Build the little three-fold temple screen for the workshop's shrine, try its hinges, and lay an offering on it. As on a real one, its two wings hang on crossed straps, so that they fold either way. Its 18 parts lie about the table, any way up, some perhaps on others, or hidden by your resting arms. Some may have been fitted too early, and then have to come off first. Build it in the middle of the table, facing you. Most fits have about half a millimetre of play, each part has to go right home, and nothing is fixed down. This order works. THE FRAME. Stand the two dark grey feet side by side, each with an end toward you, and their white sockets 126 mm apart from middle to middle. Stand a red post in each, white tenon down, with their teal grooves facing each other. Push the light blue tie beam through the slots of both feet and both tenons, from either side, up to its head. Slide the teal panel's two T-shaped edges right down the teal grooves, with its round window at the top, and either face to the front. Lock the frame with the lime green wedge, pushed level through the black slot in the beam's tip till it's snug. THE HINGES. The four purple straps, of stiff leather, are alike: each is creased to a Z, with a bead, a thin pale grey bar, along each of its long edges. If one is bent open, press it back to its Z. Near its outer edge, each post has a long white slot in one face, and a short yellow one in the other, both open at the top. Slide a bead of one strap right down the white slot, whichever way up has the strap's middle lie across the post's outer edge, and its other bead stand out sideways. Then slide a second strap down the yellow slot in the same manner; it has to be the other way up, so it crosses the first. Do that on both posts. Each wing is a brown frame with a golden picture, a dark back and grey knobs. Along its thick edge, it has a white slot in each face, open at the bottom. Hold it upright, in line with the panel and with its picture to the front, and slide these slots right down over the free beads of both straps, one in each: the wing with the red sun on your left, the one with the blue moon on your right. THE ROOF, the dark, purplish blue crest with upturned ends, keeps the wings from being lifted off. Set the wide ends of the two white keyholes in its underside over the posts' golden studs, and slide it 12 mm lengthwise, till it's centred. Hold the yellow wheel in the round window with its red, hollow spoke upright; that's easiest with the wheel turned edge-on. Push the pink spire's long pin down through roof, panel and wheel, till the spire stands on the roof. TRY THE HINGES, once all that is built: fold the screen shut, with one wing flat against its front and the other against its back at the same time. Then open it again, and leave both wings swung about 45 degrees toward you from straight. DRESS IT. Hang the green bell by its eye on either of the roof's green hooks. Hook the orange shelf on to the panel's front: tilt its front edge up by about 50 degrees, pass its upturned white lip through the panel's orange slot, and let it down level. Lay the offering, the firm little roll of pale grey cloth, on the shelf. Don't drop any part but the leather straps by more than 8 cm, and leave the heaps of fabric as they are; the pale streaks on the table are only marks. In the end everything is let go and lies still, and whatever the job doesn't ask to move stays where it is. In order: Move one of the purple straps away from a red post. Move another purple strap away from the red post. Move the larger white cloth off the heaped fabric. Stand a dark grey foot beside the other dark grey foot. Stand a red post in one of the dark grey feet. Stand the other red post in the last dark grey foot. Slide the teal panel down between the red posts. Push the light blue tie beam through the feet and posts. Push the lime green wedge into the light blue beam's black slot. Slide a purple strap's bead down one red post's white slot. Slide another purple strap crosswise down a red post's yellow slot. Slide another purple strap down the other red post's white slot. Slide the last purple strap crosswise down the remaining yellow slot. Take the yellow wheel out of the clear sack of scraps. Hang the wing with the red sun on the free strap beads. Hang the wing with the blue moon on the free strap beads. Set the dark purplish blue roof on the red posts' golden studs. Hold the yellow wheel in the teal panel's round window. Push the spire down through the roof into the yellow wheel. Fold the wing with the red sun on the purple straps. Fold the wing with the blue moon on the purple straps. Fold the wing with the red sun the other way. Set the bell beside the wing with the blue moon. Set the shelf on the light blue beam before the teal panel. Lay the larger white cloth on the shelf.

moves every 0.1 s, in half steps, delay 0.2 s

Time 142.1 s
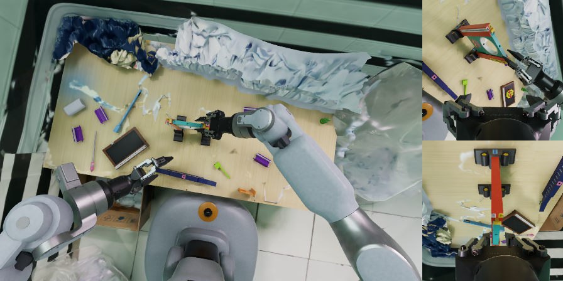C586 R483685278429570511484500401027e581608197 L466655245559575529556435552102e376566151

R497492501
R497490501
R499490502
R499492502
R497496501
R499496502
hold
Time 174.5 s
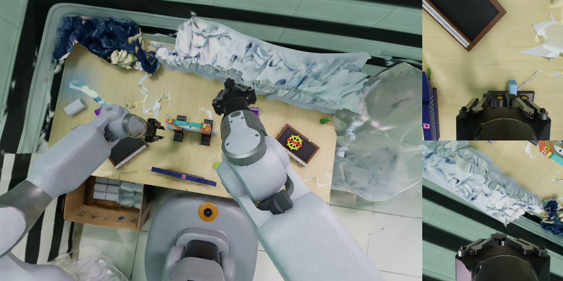C586 R508632300495571570406520473000e561562173 L444728271524597499515497599029e390602212

L499498491
hold
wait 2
L529498488498508504500e516496509
L596492455499532513500e554490526
L673484409504562521500e600482545
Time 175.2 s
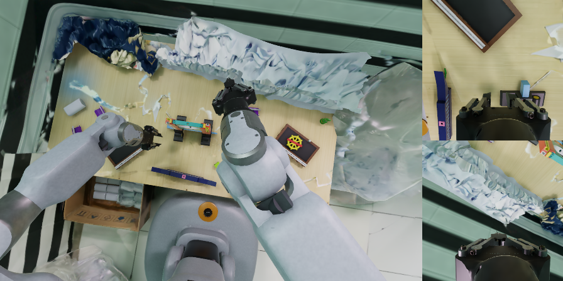C586 R508632300495571570406520473000e561562173 L444727267522597498516499599029e393597211

L715480363507580525500e631482549
L707484336508582523500e641490542
L665488343509572515500e624498529
L601492390506548507500e578502515
L540498449501518503500e532502507
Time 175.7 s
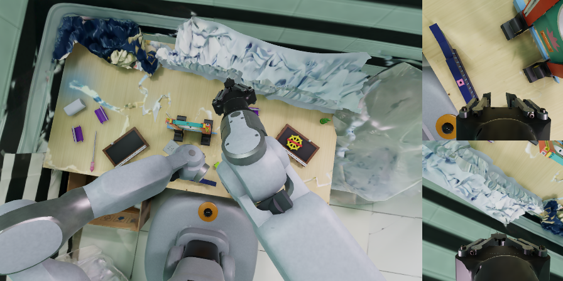C586 R508632300495571570406520473000e561562173 L489723237500600500571500570029e416594219

L509500489
hold
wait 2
L511510500e508514507
L536532506502504501500e524552525
L566558507e542594541
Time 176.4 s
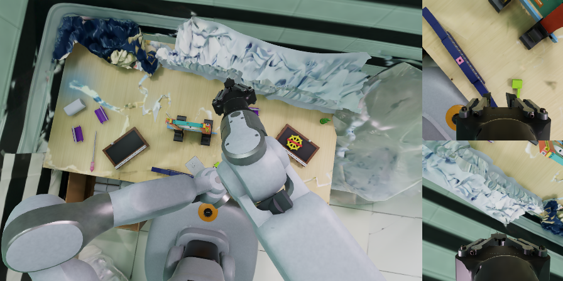C586 R508632300495571570406520473000e561562173 L495723231499600501576501565029e426599222

L585572498e550620542
L583568493496498498500e545616531
L558546491497496497500e530582517
L528520496e510536506
L506504500
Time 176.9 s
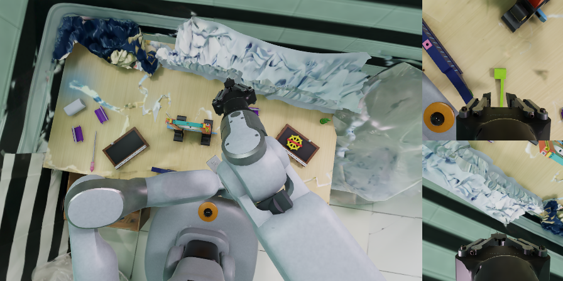C586 R508632300495571570406520473000e561562173 L511737232498600501577501564029e433617228

hold
hold
hold
L502508501500502500490
L501516498503504499490
L499524497503502499493e518488499
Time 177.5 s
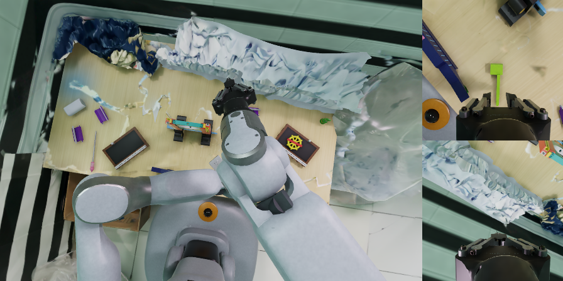C586 R508632300495571570406520473000e561562173 L512738232499600501577500564026e435620229

L497526497e520486498
L494520504
L497510503
L500510500
L500512500
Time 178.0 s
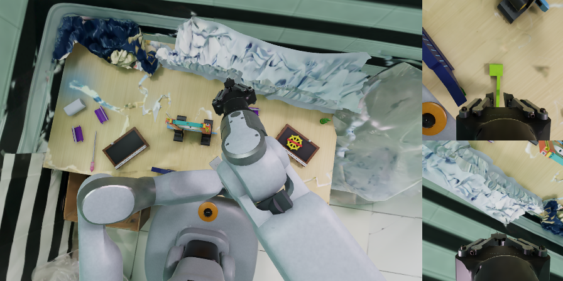C586 R508632300495571570406520473000e561562173 L512743232499600502577499563020e437620229

L500514500e513494499
L500512500e514492497
L498508506
L498510504
L500508500
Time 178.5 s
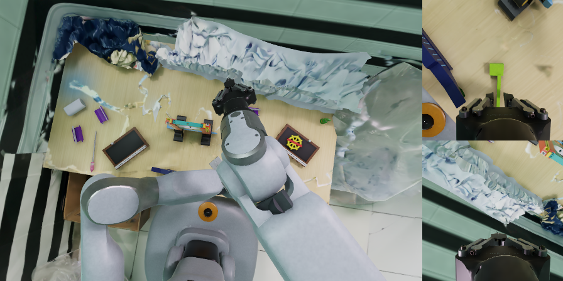C586 R508632300495571570406520473000e561562173 L512745232499600502577499563020e439620229

L499506497499500502481
L500502500500500500481
L500502500500500500490
L500502500500500500495
L498502499500500500495
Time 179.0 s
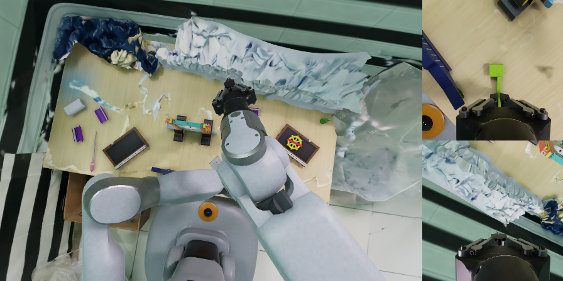C586 R508632300495571570406520473000e561562173 L512746232499600502577499563006e438619229

L498502499500500500495
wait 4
L502468501e489486500
L502392501e464458494
L509326506e444432488
L513344505e453440487
L510424502e479470494
L504482500
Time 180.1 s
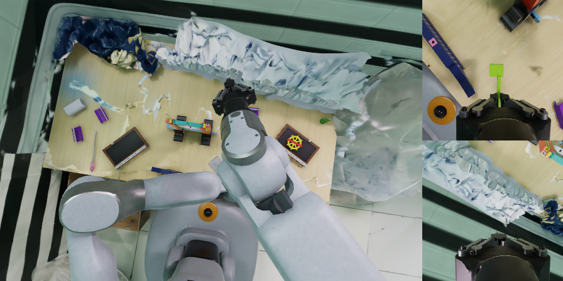C586 R508632300495571570406520473000e561562173 L511721232498600502577500564006e432613228

hold
L502496501
L502496501
L502496501
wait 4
L500500496498500499495e496500500
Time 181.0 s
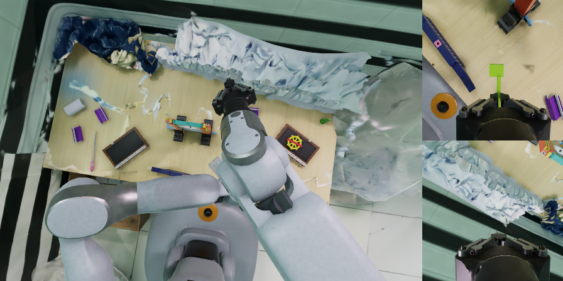C586 R508632300495571570406520473000e561562173 L512719232499600502577499563006e429610227

L500506485493500495495e487504501
L498512467485500490495e474510500
L499516450476498486495e462514502
L501516434469496481495e452518500
L508510423465492475495e442522498
L513500415461488469495e435526495
L522484414458484466495e430528491
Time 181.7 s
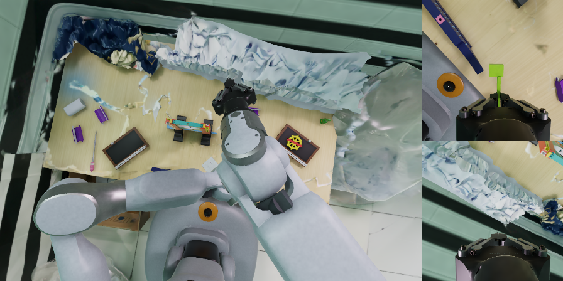C586 R508632300495571570406520473000e561562173 L514721218516596479575501566006e420613226

L531466418456478460495e425532487
L542448429453472455495e421532483
L545430449452464454495e421534476
L544416477452456454495e419532471
L540406508453448455495e419532465
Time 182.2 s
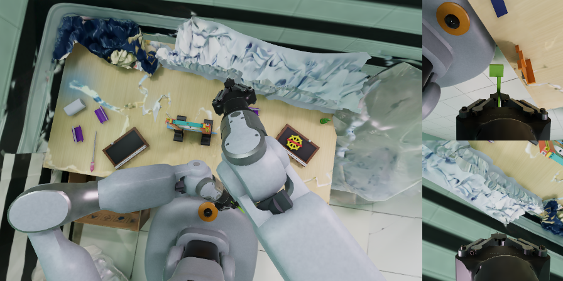C586 R508632300495571570406520473000e561562173 L526709199559566453559505581006e401621222

L529404540455442458495e421530461
L513408568456438460495e427528457
L494422595456436465495e430526454
L474440611458436470495e436524455
L455460620460436475495e442522452
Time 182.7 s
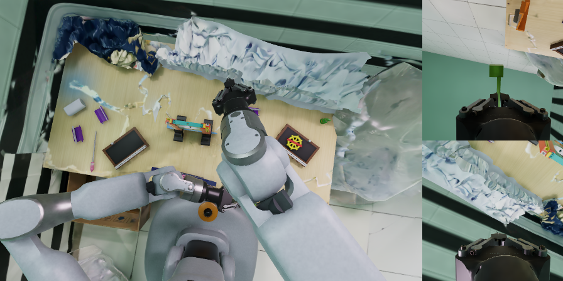C586 R508632300495571570406520473000e561562173 L533683213596518481514527595006e382628213

L440478616463440480495e447518455
L432496604467446486495e455514458
L430506588470452488495e463510463
L436512567476462490495e472508469
L451518547483472495495e479508476
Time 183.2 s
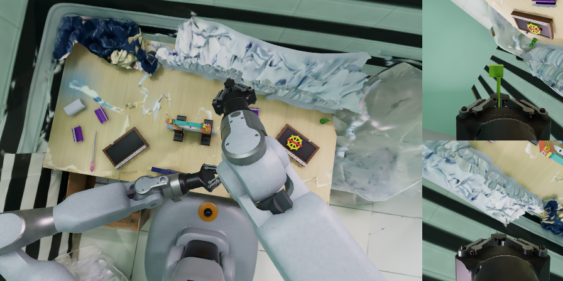C586 R508632300495571570406520473000e561562173 L518677243595502532473557578006e369632202

L470512527490484498495e488504487
L489506506494494500495e496502494
L496502500
hold
hold
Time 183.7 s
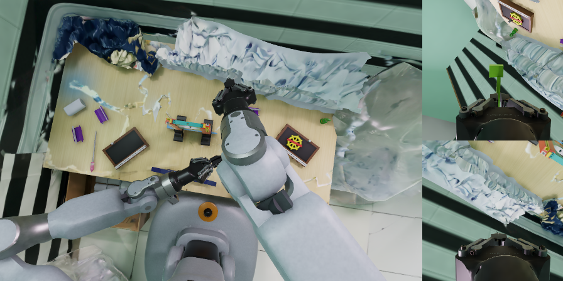C586 R508632300495571570406520473000e561562172 L512679250590504544464564568006e366633199

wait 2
R508512490497500503500e509500495
R530540465488504513500e525496480
R555578429477512525500e544494460
R574606392467520538500e562494443
R574622360460526551500e575498427
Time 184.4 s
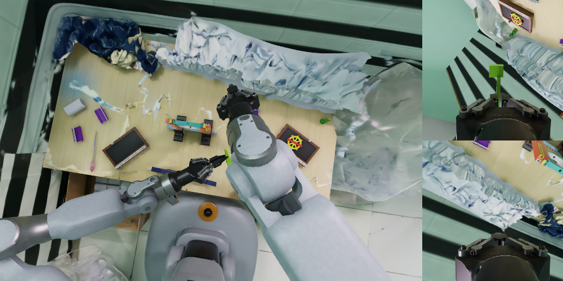C586 R513640293490576564403509476000e566561168 L512679250590504544464564568006e366633198

R563624335458534561500e581504417
R535614324459538570500e582512410
R505594323458542576500e580522409
R480568336460544577500e576530414
R462542359467542571500e567534421
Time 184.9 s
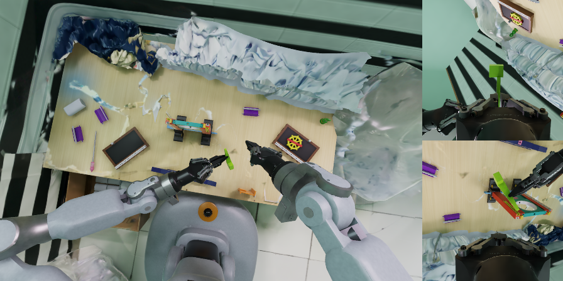C586 R524669254458580543416448513000e584564150 L512679250590504544464564568006e366633198

R457522388473536562500e553534433
R460510417479528547500e539528451
R475504451489518528500e523518470
R488500478495506511500e510508487
R498498495
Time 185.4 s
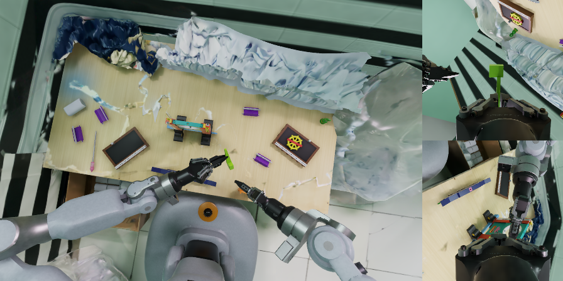C586 R515675229435562543457423547000e597570135 L512679250590504544464564568006e366633198

hold
hold
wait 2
R505510519492512514500e512516518
R521536554477536536500e533546552
R533552561473540539500e534556559
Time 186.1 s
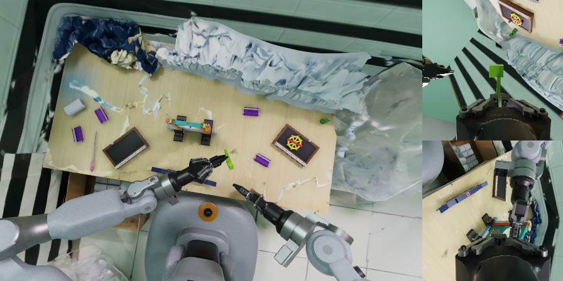C586 R515675230433560544463422550000e599572136 L512679250590504544464564568006e366633198

R524540531486520518500e519532534
R506514507496504505500
hold
hold
hold
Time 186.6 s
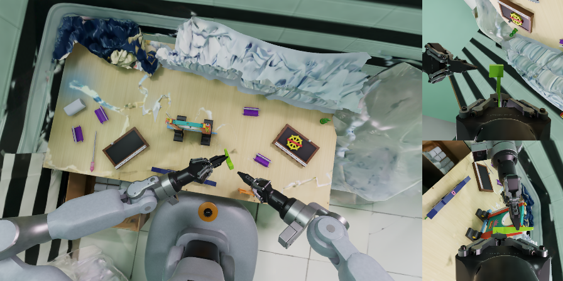C586 R519681237432554549486424564000e603579143 L512679250590504544464564568006e366633198

hold
R495504507500500500536
R491508511501502498536
R494506509501502498528
R496502500500498500509
R490506503
R487512510
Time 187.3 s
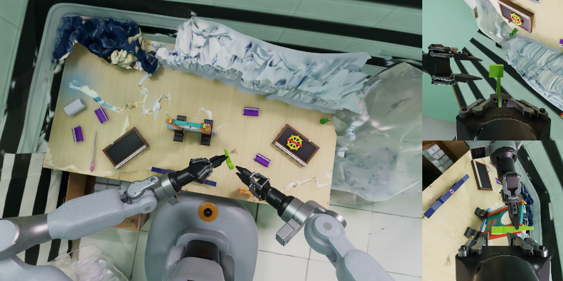C586 R518682239432554550486424564035e602579146 L512679250590504544464564568006e366633198

R485512509
R491508505
R494506504
R495506507
R493506506
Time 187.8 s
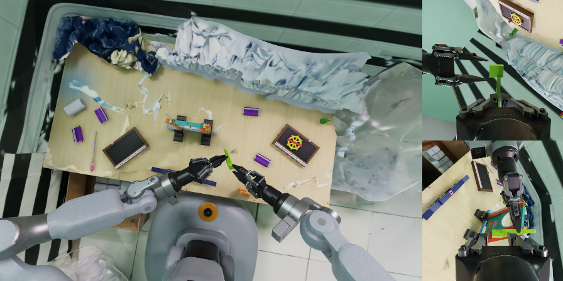C586 R516684240432554549486424564035e602580149 L512679250590504544464564568006e366633198

R493506506
R493508506
R493508506
R495504502
R497502501500500500465
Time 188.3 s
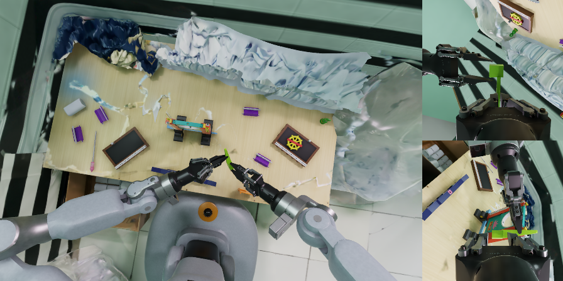C586 R514686242432554549486424564035e601580152 L512679250590504544464564568006e366633198

R499500502500500500465
R499500502500500500477
R502500501500500500480
R502500501500500500480
R500500500500500500480
